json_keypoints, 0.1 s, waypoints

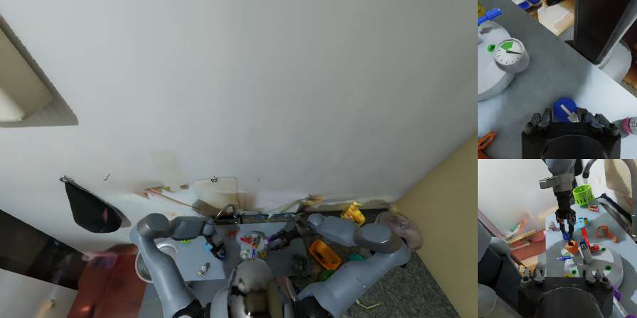R 329 -156 212, -15 81 -56, 92 -10 -39, 59. L 332 129 49, -26 -24 -93, -67 74 0, 42. Camera -41 38 1313, 70 -3 -72, -5 -100 -1
{"right": {"points": [347.4, -253.4, 279.8, 292.6, -152.2, 227.7, 365.0, -159.8, 196.9]}, "left": {"points": [363.6, 158.1, 161.0, 311.2, 152.0, 48.8, 352.7, 106.2, 49.0]}}

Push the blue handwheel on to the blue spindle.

{"right": {"points": [314.6, -227.8, 283.4, 267.7, -116.2, 246.9, 341.3, -122.8, 218.4]}, "left": {"points": [364.7, 157.6, 160.8, 316.1, 146.7, 49.1, 347.9, 111.6, 48.7]}}
